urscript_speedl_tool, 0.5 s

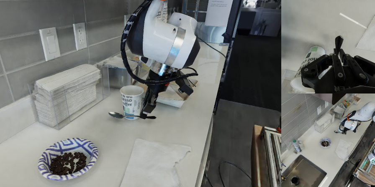R 20 380 574, -31 95 0, -4 -1 -100, 13. Camera 435, 1 46 89, 100 -2 0

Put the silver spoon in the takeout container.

speedl(in_tool([-0.031, 0.015, -0.102, 0.00, -0.02, 0.00]), a=5)
rq_move(254)
